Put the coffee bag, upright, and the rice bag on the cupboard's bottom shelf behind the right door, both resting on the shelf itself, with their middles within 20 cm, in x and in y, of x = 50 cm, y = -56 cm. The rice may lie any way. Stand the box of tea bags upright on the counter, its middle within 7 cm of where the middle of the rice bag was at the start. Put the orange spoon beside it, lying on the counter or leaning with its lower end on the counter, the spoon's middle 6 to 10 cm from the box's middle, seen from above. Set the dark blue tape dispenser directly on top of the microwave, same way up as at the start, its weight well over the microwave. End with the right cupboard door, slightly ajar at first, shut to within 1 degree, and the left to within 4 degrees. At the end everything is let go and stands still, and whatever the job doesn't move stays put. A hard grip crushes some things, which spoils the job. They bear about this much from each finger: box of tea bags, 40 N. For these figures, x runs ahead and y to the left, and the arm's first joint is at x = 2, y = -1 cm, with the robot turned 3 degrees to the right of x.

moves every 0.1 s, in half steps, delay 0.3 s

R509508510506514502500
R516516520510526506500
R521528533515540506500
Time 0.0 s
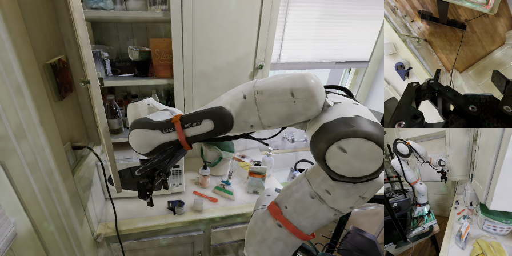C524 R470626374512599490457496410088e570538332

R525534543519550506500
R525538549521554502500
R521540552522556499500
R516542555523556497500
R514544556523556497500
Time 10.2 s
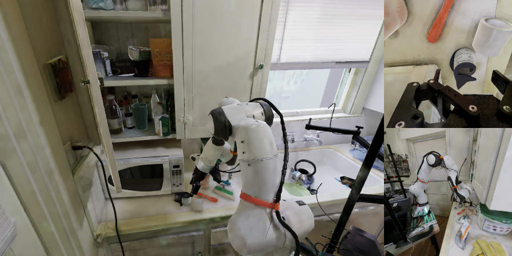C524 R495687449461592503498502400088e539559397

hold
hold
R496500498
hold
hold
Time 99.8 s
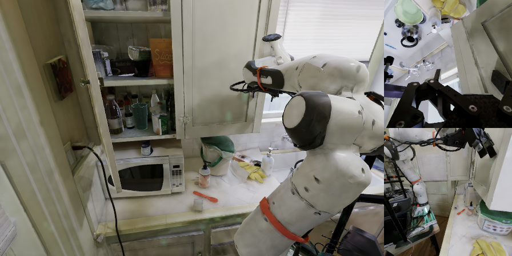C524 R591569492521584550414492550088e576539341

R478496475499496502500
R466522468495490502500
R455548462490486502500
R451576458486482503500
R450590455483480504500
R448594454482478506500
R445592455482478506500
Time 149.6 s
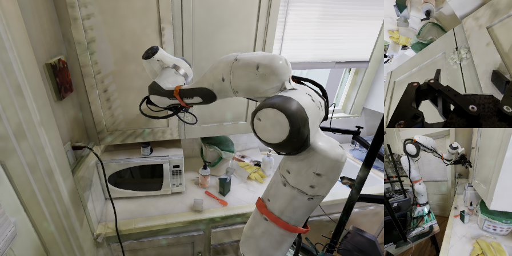C524 R483576471524578558413491549088e554536348

R489490530506498496500
R490490528506498496500
R490490528506498496500
R491492527505498498500
R493494521
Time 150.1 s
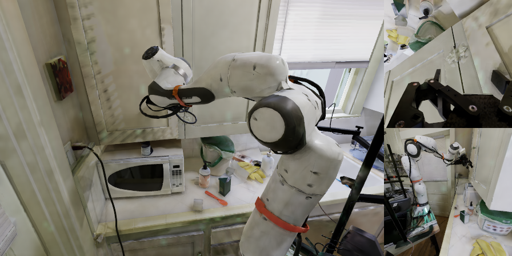C524 R483575473524578558413490548088e553536349

R496496514
R496496514
R495488496
R495480481
R494472463
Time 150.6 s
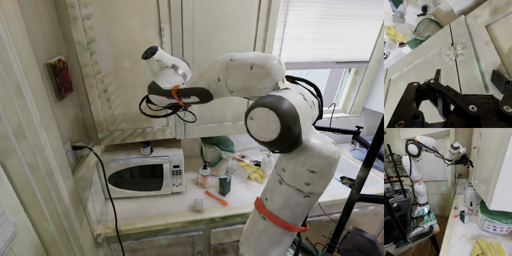C524 R482575475524577559413491548088e551536350

R496470446
R502472438
R510476439
R513480443
R515486448
R514492452500506500500
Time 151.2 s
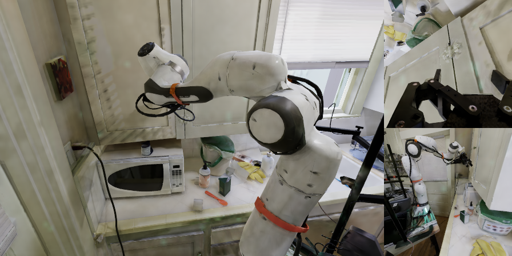C524 R479571471523576561412490546088e552536348

R513494453500506500500
R512496455
R512496455
R514496456
R515498459
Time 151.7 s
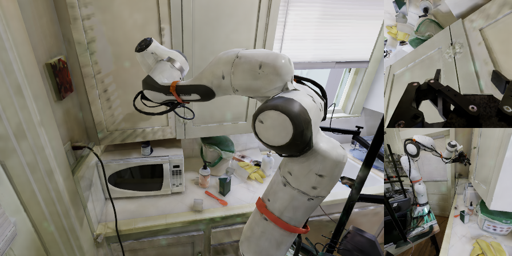C524 R479568467523576561412490546088e553536346

R515500463
R516502468
R515504469
R514506471
R513504475
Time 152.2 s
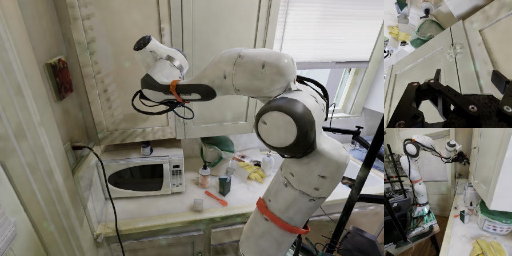C524 R479566464523576561412490546088e554536345

R510504480
R506502490
R503502497
hold
R498502506
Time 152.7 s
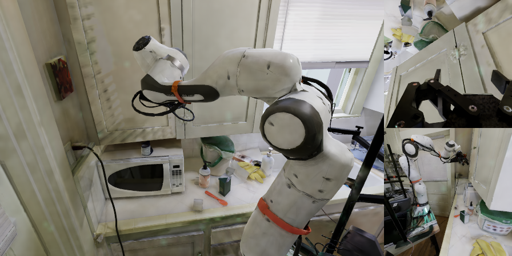C524 R481566461524576560413490548088e556536344

R498500506
R498500506
R498500506
R496500505
R496500505
R494500504
R494500504
R494500504
R496498505
R496498505
R496496505
R497496503
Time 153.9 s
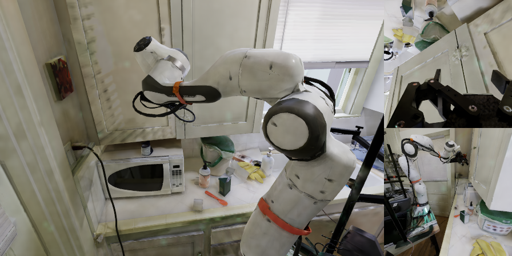C524 R481567460525576560413491548088e557536343

R497496503
hold
hold
hold
hold
hold
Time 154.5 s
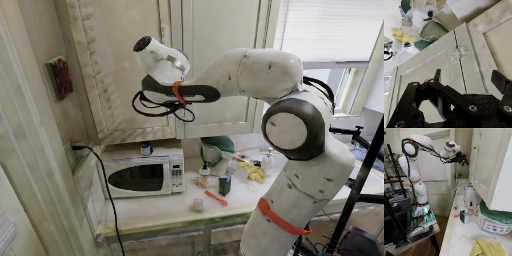C524 R481567461524576560413490548088e557536344

hold
hold
hold
hold
hold
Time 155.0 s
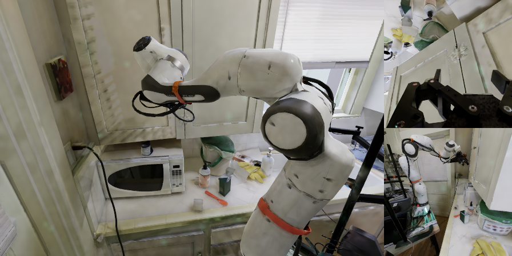C524 R481567461524576560413490548088e556536344

hold
hold
hold
hold
hold
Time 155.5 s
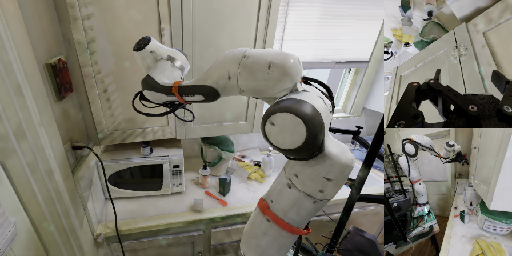C524 R481567461524576560413490548088e556536344

hold
hold
hold
hold
hold
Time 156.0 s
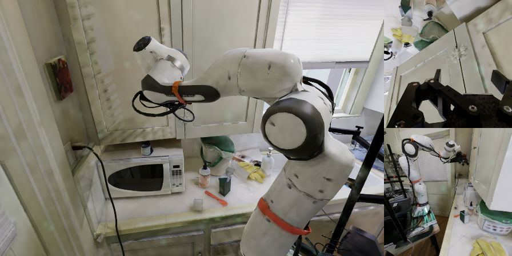C524 R481567461524576560413490548088e556536344

done
